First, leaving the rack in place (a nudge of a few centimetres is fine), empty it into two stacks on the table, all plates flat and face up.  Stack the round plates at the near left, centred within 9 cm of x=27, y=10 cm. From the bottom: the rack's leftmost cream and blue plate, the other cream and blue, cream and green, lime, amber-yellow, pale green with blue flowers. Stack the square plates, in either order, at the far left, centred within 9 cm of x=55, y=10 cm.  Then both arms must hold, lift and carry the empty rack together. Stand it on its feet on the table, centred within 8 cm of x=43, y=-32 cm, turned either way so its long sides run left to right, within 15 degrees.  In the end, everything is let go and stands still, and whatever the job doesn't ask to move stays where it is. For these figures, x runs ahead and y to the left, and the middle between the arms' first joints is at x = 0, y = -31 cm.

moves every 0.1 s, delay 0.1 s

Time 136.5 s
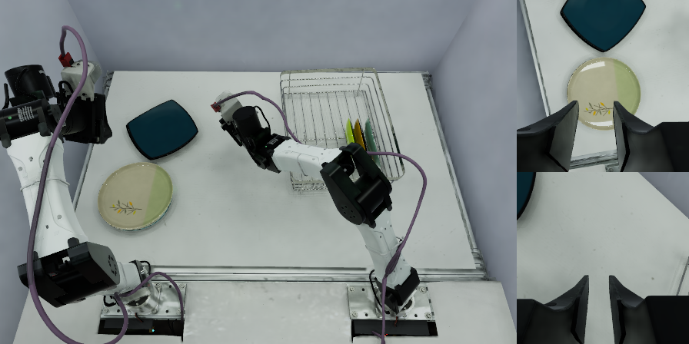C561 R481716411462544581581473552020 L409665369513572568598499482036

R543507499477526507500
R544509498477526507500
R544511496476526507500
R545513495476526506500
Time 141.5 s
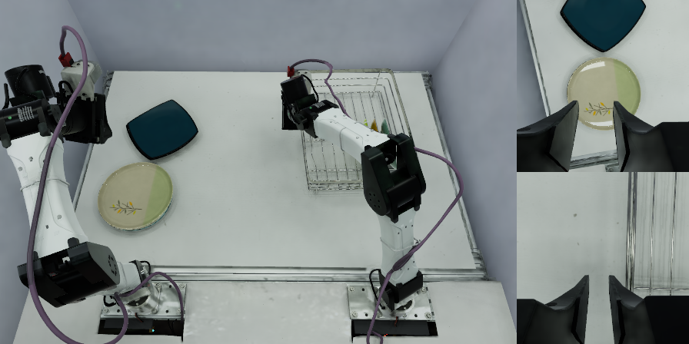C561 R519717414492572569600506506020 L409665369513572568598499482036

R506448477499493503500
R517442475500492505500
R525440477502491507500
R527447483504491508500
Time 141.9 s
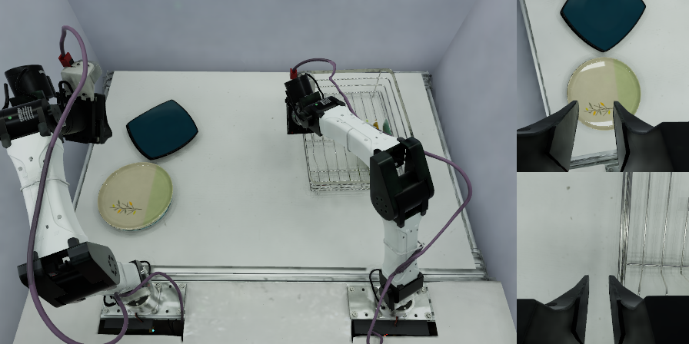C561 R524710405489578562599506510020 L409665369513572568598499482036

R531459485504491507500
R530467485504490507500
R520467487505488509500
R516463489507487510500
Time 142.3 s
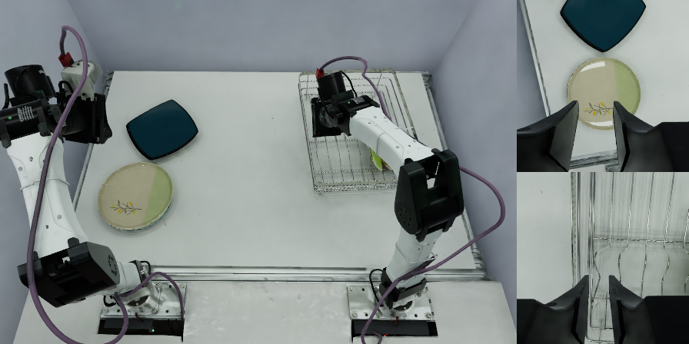C561 R540708398489582556599506511020 L409665369513572568598499482036

R515460491509487510500
R515462492509487510500
R517464491509487510500
R518466492508486510500
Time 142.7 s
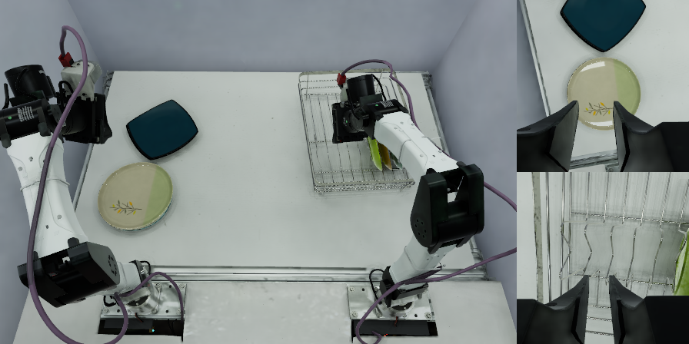C561 R551706391483584552598510516020 L409665369513572568598499482036

R518468492508486509500
R519468492508486509500
R517469491509486508500
R515470492509486508500
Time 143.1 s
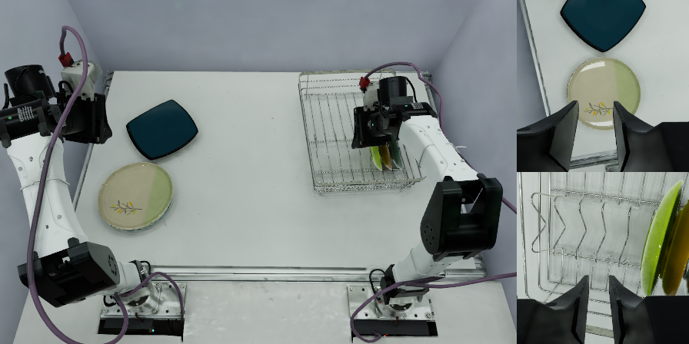C561 R563704386477585547597515520020 L409665369513572568598499482036

R506471497510487507500
R502474501510487507500
R499478504510487507500
R499479506511488507500
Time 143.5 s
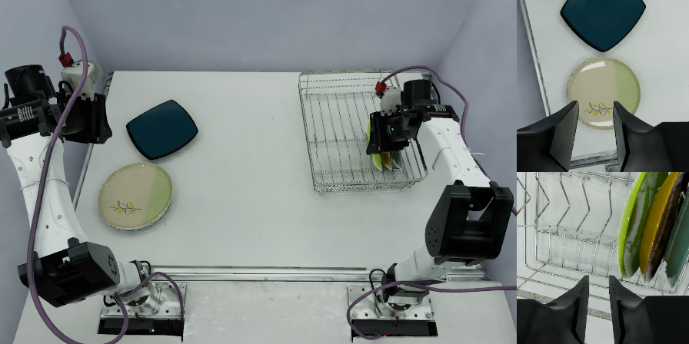C561 R572703380471586542595519526020 L409665369513572568598499482036

R500479508511489506500
R497480510511490506500
R495480511511491505500
R494481512511492505500
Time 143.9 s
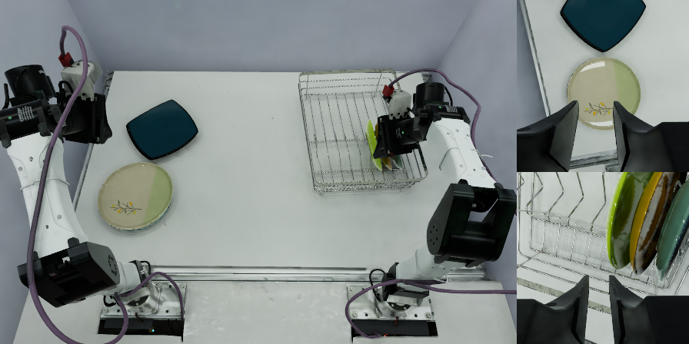C561 R575703378468586541593521529020 L409665369513572568598499482036

R495481513511492505500
R496482513510492505500
R495482514510493505500
R492482516511494505500
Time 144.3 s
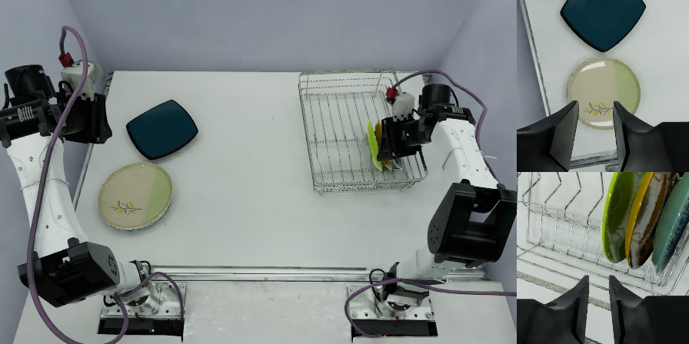C561 R577704376467586539592522531020 L409665369513572568598499482036

R489481519511494505500
R489480520512495505500
R489481520511495505500
R489480520512495505500
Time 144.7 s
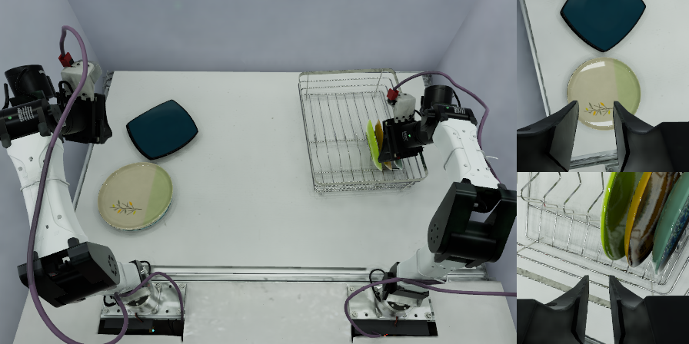C561 R578704375465586538592523533020 L409665369513572568598499482036

R491481520511496504500
R493483518510497502500
R495487514508498501500
R497493508505499500500
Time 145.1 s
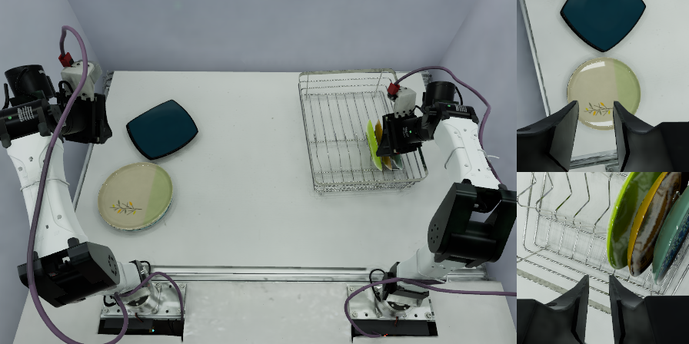C561 R576700379461582543590524536020 L409665369513572568598499482036

R499497503
hold
hold
R499499498
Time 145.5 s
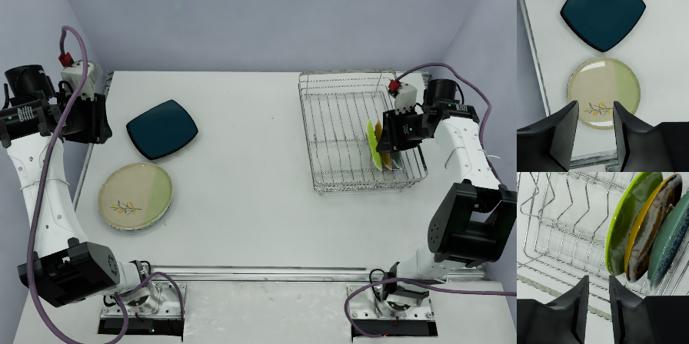C561 R576699381461580545590523538020 L409665369513572568598499482036

R500499498
R500499498
hold
hold
hold
R501500498
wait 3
R501502499
R501502499
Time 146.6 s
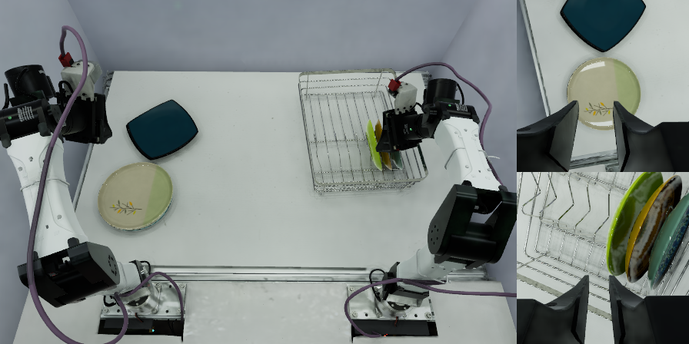C561 R576699381461580546590522538020 L409665369513572568598499482036

R500502499
R502507501499499498500
R503511504499498495500
R501516506499499495500
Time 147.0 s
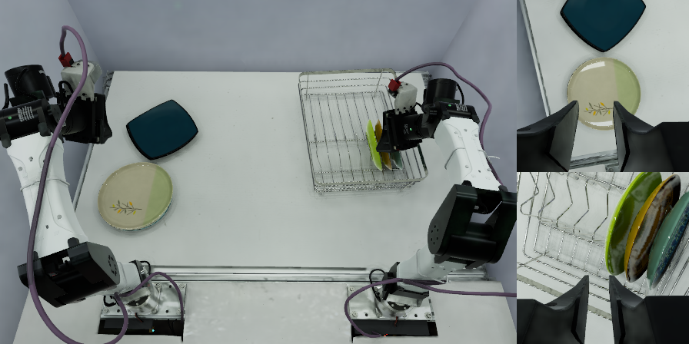C561 R576699381462580546590521538020 L409665369513572568598499482036

R498519509499499496500
R498519509
R498522509
R499524507
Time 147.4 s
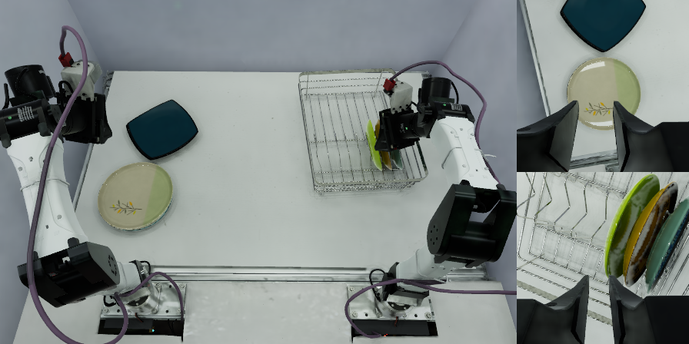C561 R575700383464581547590517539020 L409665369513572568598499482036

R498524507
R497524506
R497523507
R497523506
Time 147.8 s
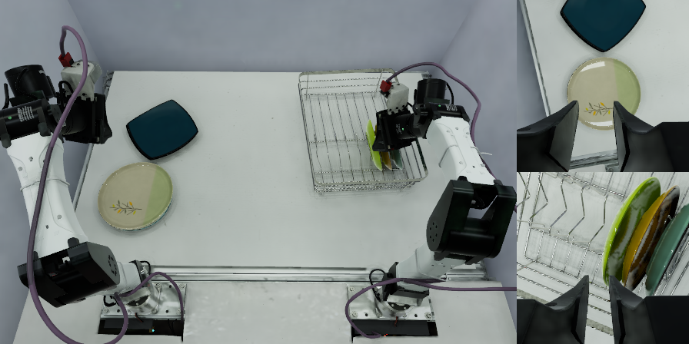C561 R575702384465581546590516540020 L409665369513572568598499482036

R498521506
R499519504
R499516503
R500515501
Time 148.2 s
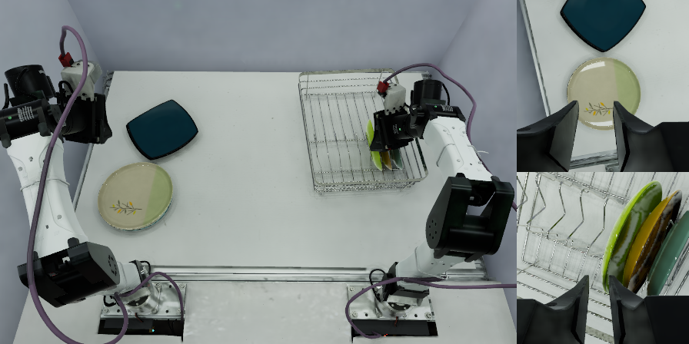C561 R574704385465581547590516540020 L409665369513572568598499482036

R500516501497500501500
R500516501497500501500
R500514500497500501500
R500509500
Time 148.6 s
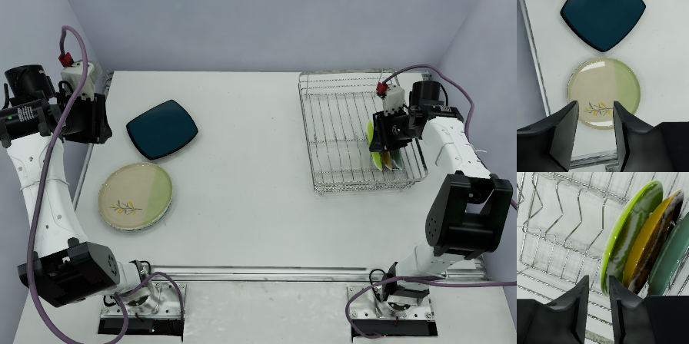C561 R574708385465582545590518539020 L409665369513572568598499482036

hold
R500498501
hold
hold
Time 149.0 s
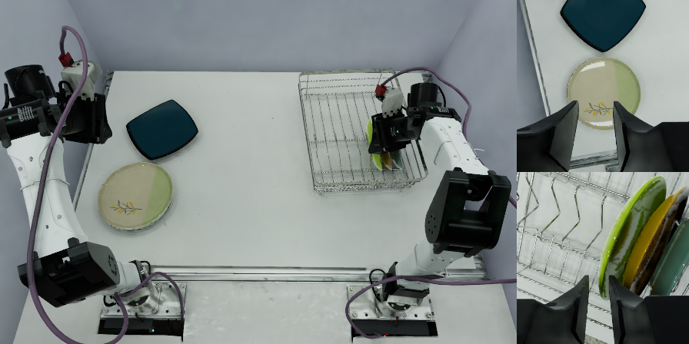C561 R574708385465582545590518539020 L409665369513572568598499482036

hold
hold
hold
R499499499
R499499499
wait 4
R499499500500500500480
R500499500500500500480
R500499500500500500488
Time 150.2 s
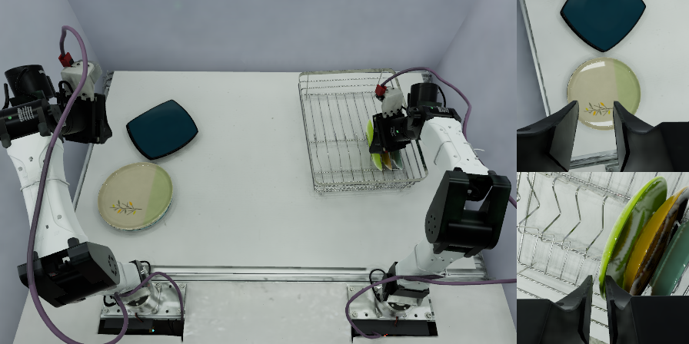C561 R574708385464582545590518539009 L409665369513572568598499482036

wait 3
R499488499500500502496
R497476499500500504496
R493460499500500505496
R489446500500500504496
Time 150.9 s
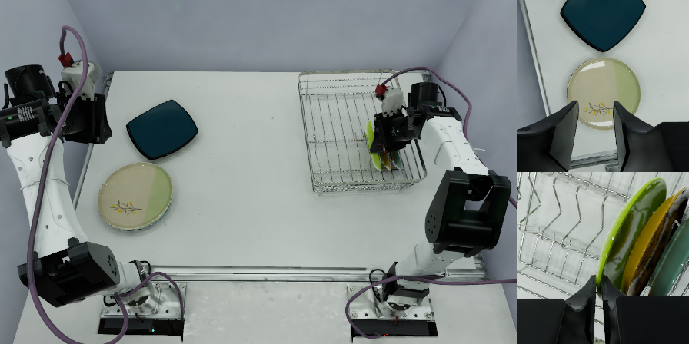C561 R573707385463582543590520539005 L409665369513572568598499482036

R484434502502500500497
R481430502503501495497
R487449501503501493497
R496470499502502494497
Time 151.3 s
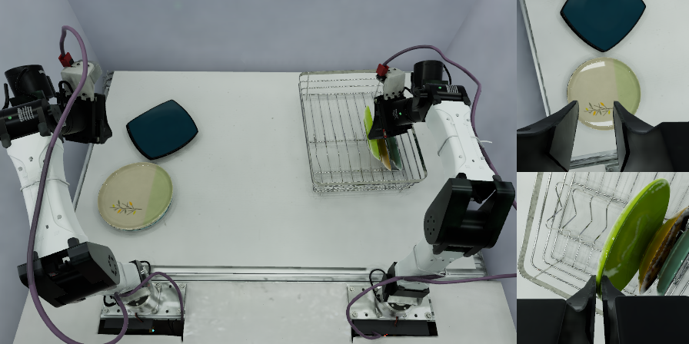C561 R567689386459580544588522541005 L409665369513572568598499482036

R505491496499503496497
R508496496499504496497
R507494500501503497497
R507493503502502497497
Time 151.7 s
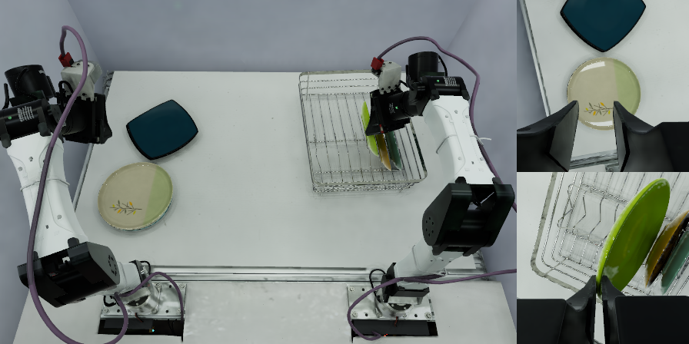C561 R565686384462582542589521540004 L409665369513572568598499482036

R505493503503502498497
R504492504503501499497
R503493504503501499497
R503493504503501499497
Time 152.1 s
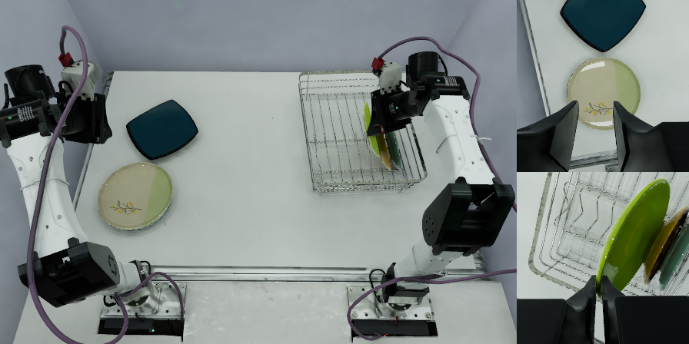C561 R566686384463583542590520540004 L409665369513572568598499482036

R502495503
R502497502
R501498501
R501498501
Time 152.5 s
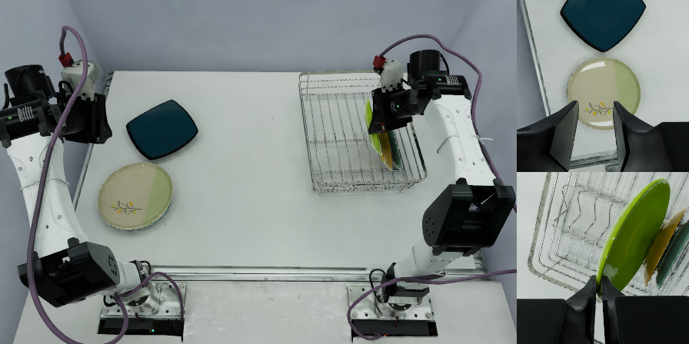C561 R566685385464583544590519539004 L409665369513572568598499482036

hold
hold
hold
hold
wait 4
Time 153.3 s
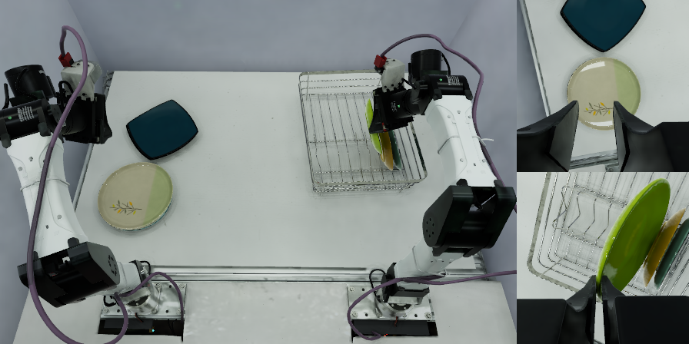C561 R567685385464582544590518539004 L409665369513572568598499482036

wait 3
R488493498504493498497
R477485496509487496497
R463482493512481494497
R453481490515478492497
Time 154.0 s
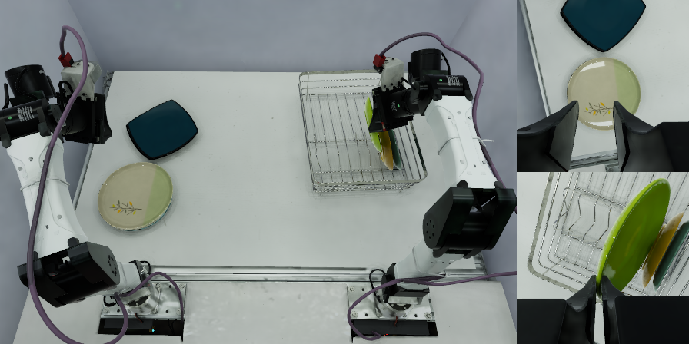C561 R563681385463580547588514545004 L409665369513572568598499482036

R461489491511482493497
R463500491509484493497
R464510492507486492497
R465515492506487492497
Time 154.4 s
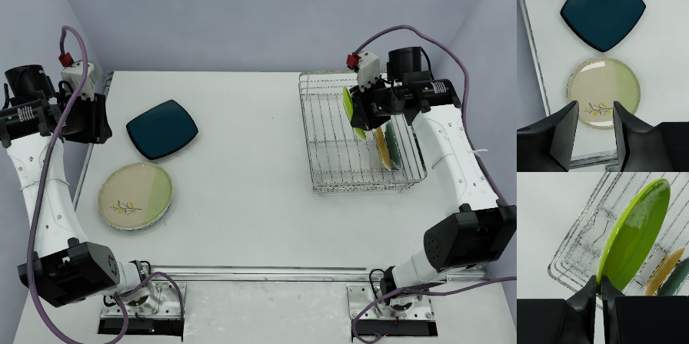C561 R551675382459575551579502561004 L409665369513572568598499482036

R459515491507485492497
R457512491509485492497
R459511493510486492497
R457512492510486492497
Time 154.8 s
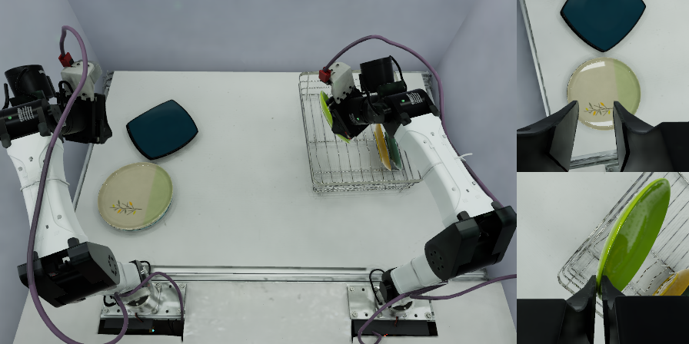C561 R539677378456574550570493571004 L409665369513572568598499482036

R457514493510486492497
R459516494510487492497
R458517493511486492497
R457517494511486492497
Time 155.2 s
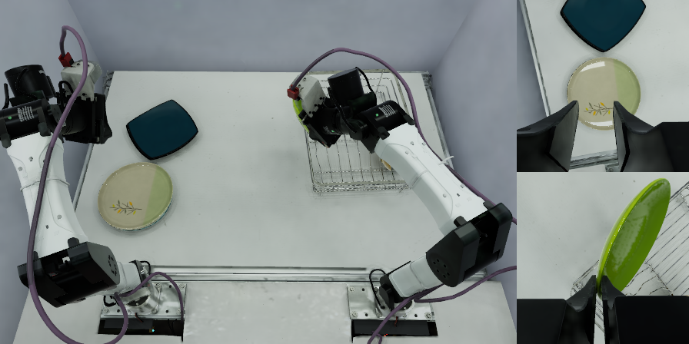C561 R526679375452572550558483580004 L409665369513572568598499482036

R457518494511486492497
R456520495511486492497
R455525496511486492497
R456530496510486491497
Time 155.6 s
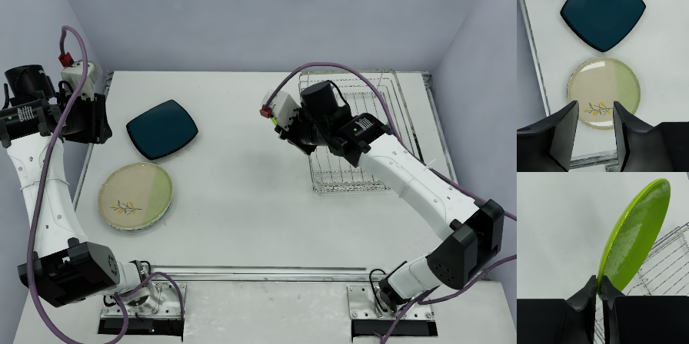C561 R511680371447568551542470585004 L409665369513572568598499482036

R455533496509486490497
R454532495510486490497
R454531495510486490497
R454530494511486491497
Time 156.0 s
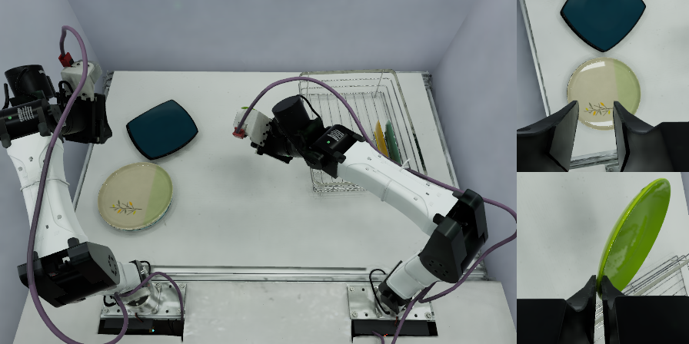C561 R500685368444567549529461587004 L409665369513572568598499482036

R454531494511486491497
R455530494511486491497
R454530494511486491497
R453528493512486491497
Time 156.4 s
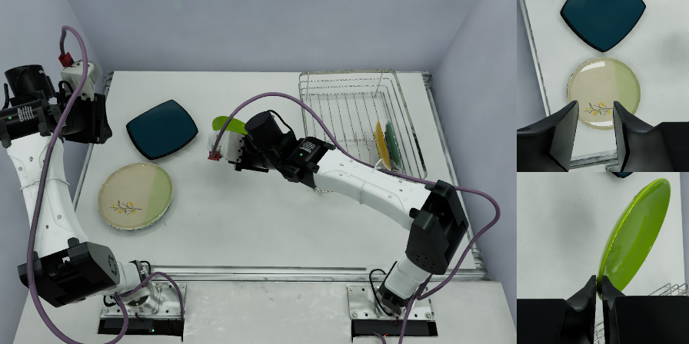C561 R486692365441566546512451586004 L409665369513572568598499482036

R452523494512486492497
R449518495513485493497
R448514495514485495497
R448515494514485495497
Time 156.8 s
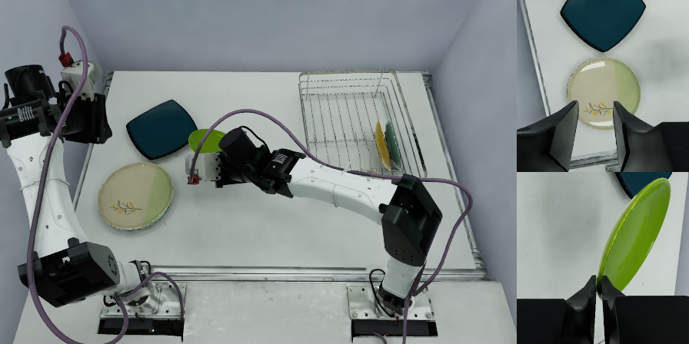C561 R473698362439567543496443582004 L409665369513572568598499482036

R449518492513485494497
R448520492513485493497
R448520491513485493497
R449521491513484493497
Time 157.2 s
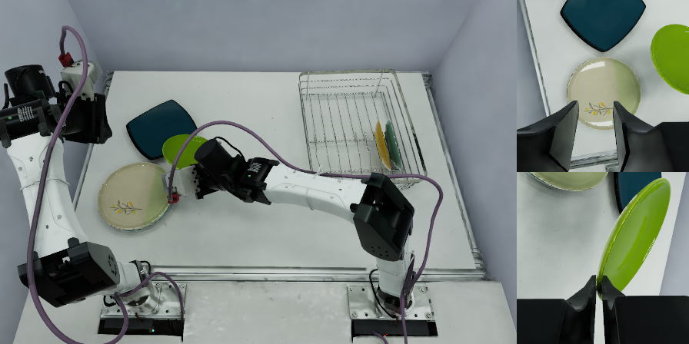C561 R461702360436565541483436575004 L409665369513572568598499482036

R451522490513484493497
R453522490513485493497
R453524489513484493497
R452525487514483493497
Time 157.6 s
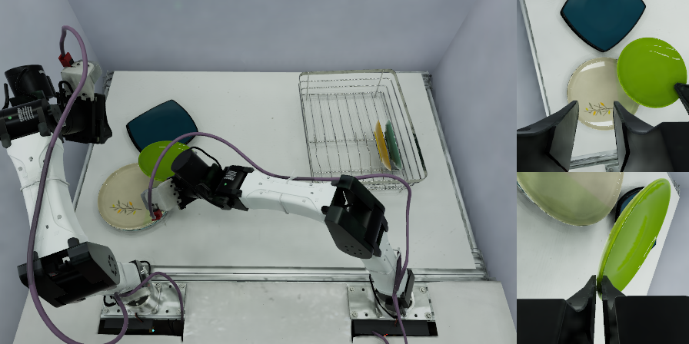C561 R446706358433565537467430563004 L409665369513572568598499482036

R457525488513484493497
R462525488512485493497
R468524489511486493497
R473522490510487493497
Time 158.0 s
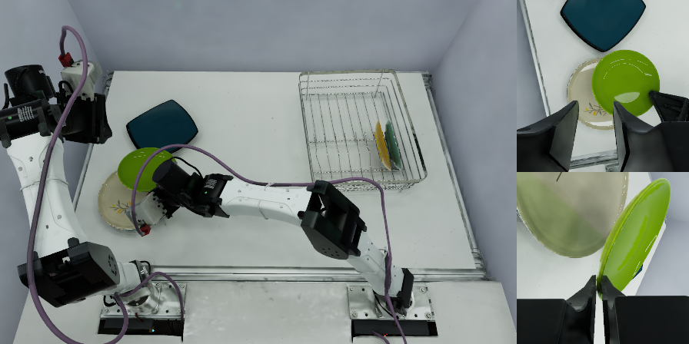C561 R436711356432564535457426552004 L409665369513572568598499482036

R478522490508488493497
R484521490506490494497
R488523489505490493497
R490525488505490493497
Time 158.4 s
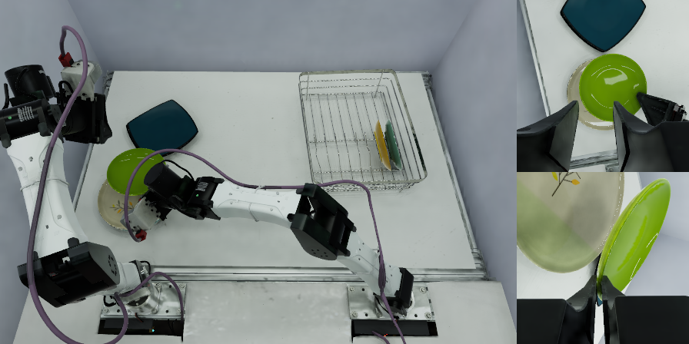C561 R430712357430563534451423541004 L409665369513572568598499482036

R489526488505490493497
R489527488505490493497
R488527487505489494497
R487525487505489494497
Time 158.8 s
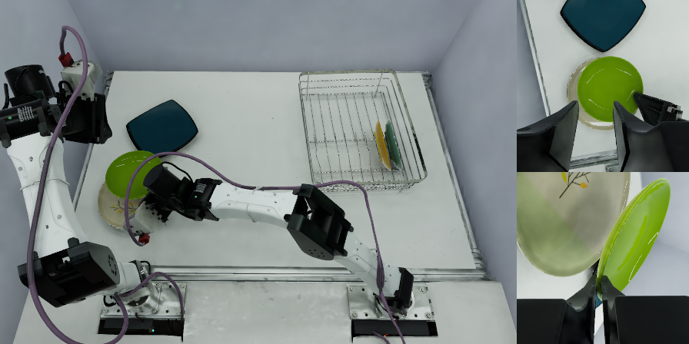C561 R429714357431564533445424534004 L409665369513572568598499482036

R489521488503491496497
R490518489502494497497
R492517489501495497497
R492516489500496498497
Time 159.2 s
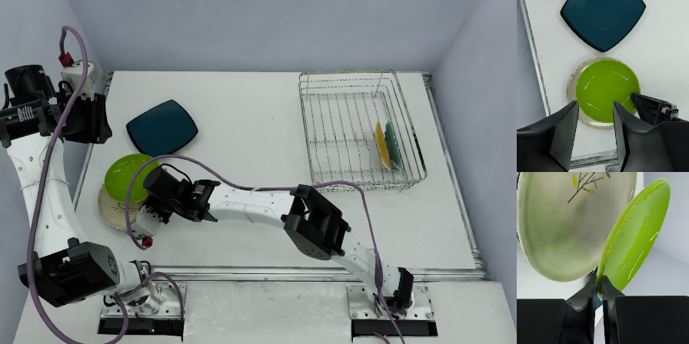C561 R428716356431565531442424529004 L409665369513572568598499482036

R492516489500497498497
R493517489500497498497
R494516490500497498497
R496511493
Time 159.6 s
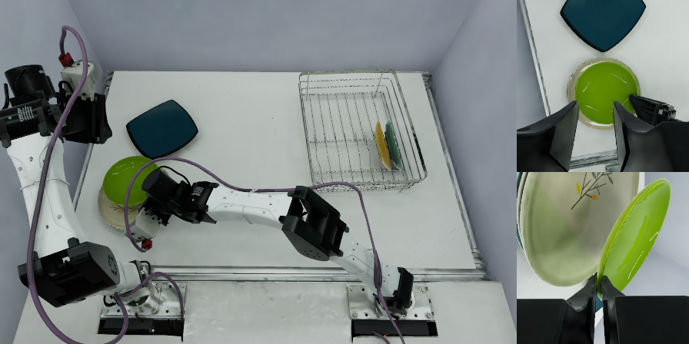C561 R427719355431566530440425528004 L409665369513572568598499482036

R498503498
R500497502
R500496504
R501496503
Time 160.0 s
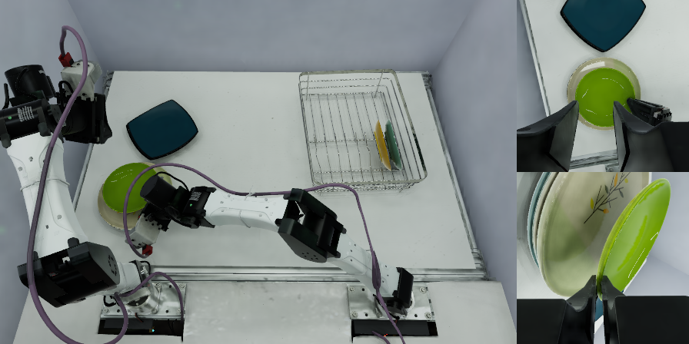C561 R426721353431567528439426526004 L409665369513572568598499482036

R501497503
R501497502
R501498501
R501498500
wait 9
R500505501499500497497
R499510501498500495497
R498513502498500494497
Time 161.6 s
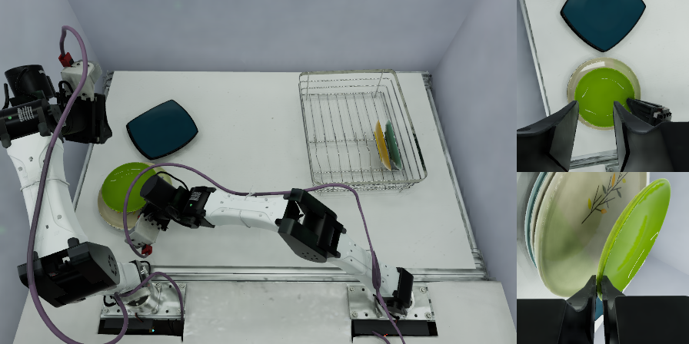C561 R426720353431567528439426526004 L409665369513572568598499482036

R498516501498500494497
R502527500497500493497
R505534498497500492497
R505535498497500493497
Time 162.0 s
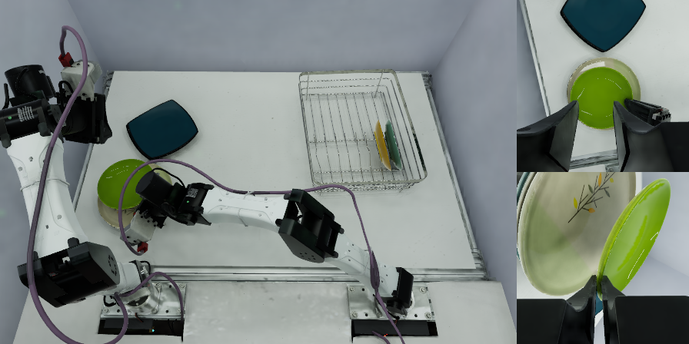C561 R424718353431566528439425526004 L409665369513572568598499482036

R504533499498500494497
R503532499498500495497
R503531499498500495497
R503531499498500495497
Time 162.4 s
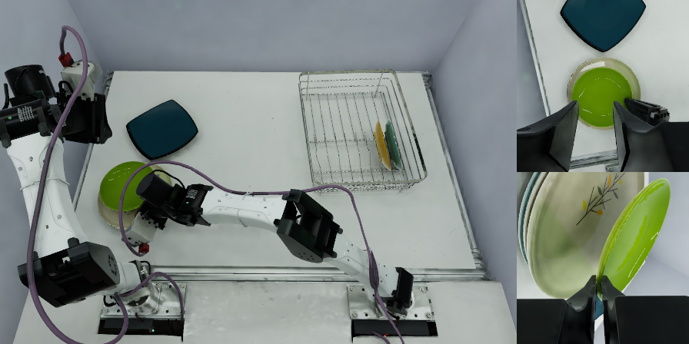C561 R424720353432567528438426527004 L409665369513572568598499482036

R503530499498500495497
R503528499498500495497
R503527499498500496497
R503524499499500496497
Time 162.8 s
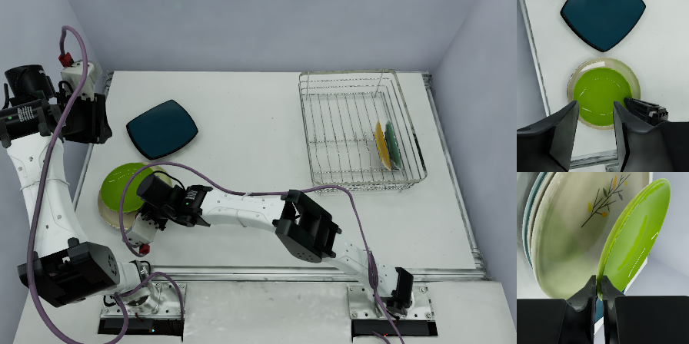C561 R425723353433568528437427527004 L409665369513572568598499482036

R503516499
R502506500
hold
R500497500
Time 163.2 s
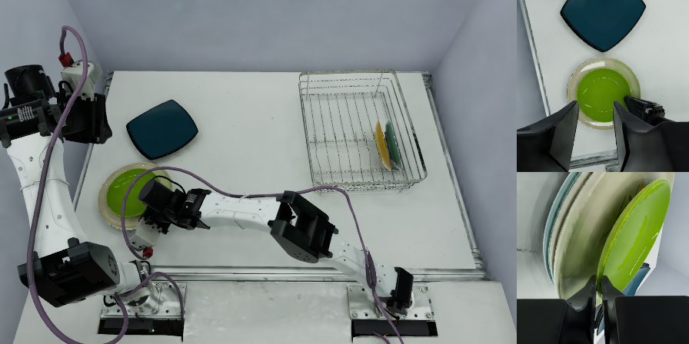C561 R425728353435571527435429528004 L409665369513572568598499482036

R500497500
R500497500
R500497500
R500497500
R500497500
R500497500
R500497500
R500497500
R500497500
R500498500
R500498501
R500498501
R500498500
R500498500
R500498500
R500498500
R499496501499500499514
R498495501499500498506
R499493500498500496511
R501494500498500494500
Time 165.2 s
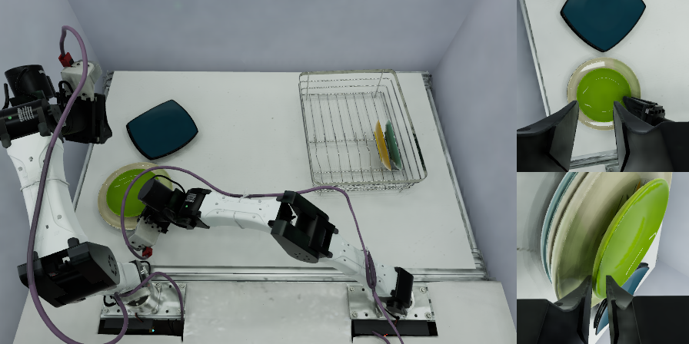C561 R425727353434571527435429528012 L409665369513572568598499482036

R509501497497500492507
R518511493496500489500
R528513489495500488500
R534502486496500489500
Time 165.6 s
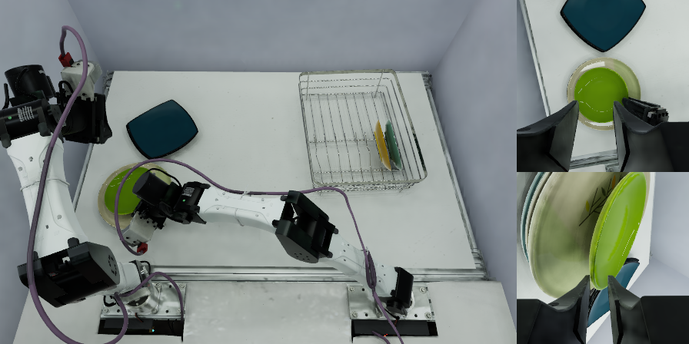C561 R425722353435571527434430528018 L409665369513572568598499482036

R542487487493506495500
R543467490491514502500
R544460496489519507500
R542463500489522510500
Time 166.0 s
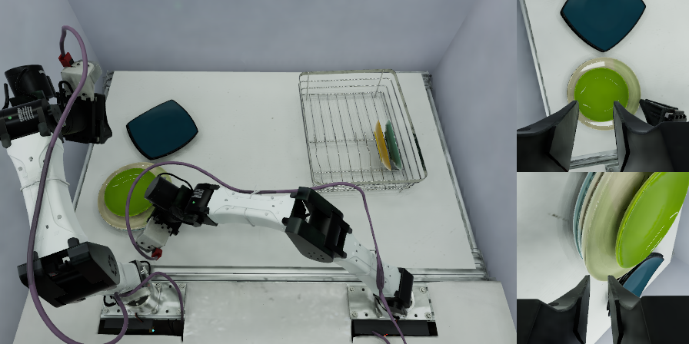C561 R437721349442578525430437535018 L409665369513572568598499482036

R537477503490519508500
R540489508490519506500
R543495512490520506500
R546496512490520505500
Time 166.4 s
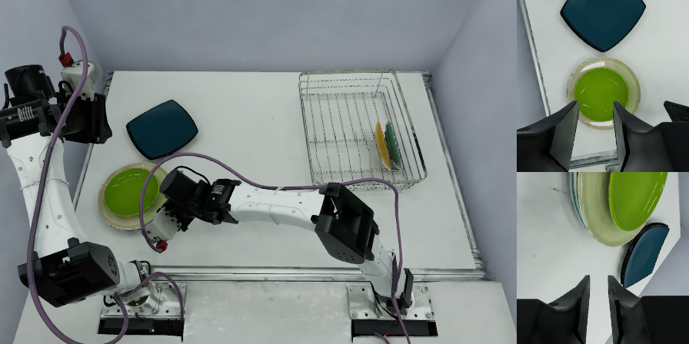C561 R448713348440575528443435550018 L409665369513572568598499482036

R547491512490520506500
R545486513490519508500
R546487512490519508500
R548491512490519508500
